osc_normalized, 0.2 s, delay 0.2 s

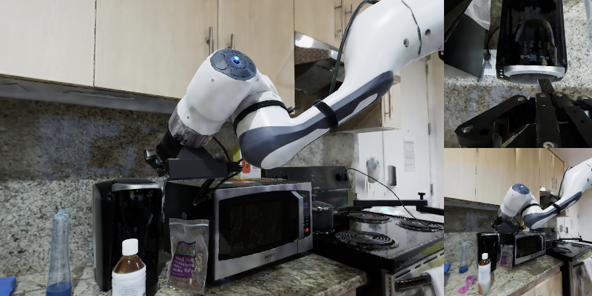R 749 45 348, 77 -41 -49, 47 88 -1, 0. Camera 323 530 371, 47 -88 5, -88 -47 0

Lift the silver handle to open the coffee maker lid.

[0.000, 0.000, 0.000, 0.000, 0.000, 0.000, 1.00]
